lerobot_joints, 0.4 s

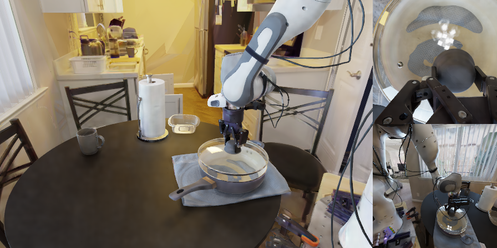R joints -26 15 4 -140 -9 153 -78, 447 -186 140, -3 -5 -100, -90 43 1, 56. Camera 135 564 600, 52 -75 -42, -82 -57 -1
{"j1.pos": -25.9, "j2.pos": 14.9, "j3.pos": 3.7, "j4.pos": -139.6, "j5.pos": -9.2, "j6.pos": 153.1, "j7.pos": -77.6, "grip.pos": 63}

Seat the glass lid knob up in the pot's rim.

{"j1.pos": -25.1, "j2.pos": 17.0, "j3.pos": 2.4, "j4.pos": -139.7, "j5.pos": -11.3, "j6.pos": 155.5, "j7.pos": -76.1, "grip.pos": 18}
